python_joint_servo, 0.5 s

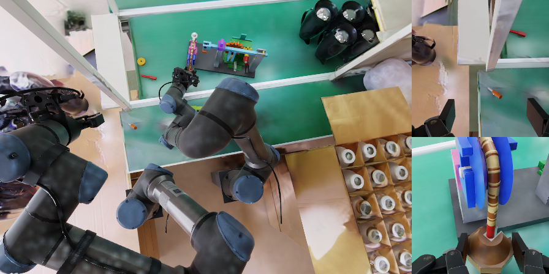R joints -45 -128 -122 1 32 64, 636 -104 34, 73 -46 -50, -53 -85 0, 50. L joints -41 -48 -117 -86 68 45, 349 283 378, 47 -2 -88, -1 -100 2, 78. Camera 140 -14 994, 13 -11 -99, -18 -98 8
right.servo_j([-0.783, -2.233, -2.122, 0.009, 0.566, 1.124])
right.gripper.move(0.050)
left.servo_j([-0.714, -0.837, -2.043, -1.509, 1.190, 0.784])
left.gripper.move(0.078)

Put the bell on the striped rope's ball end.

right.servo_j([-0.782, -2.241, -2.121, 0.015, 0.564, 1.124])
right.gripper.move(0.010)
left.gripper.move(0.077)
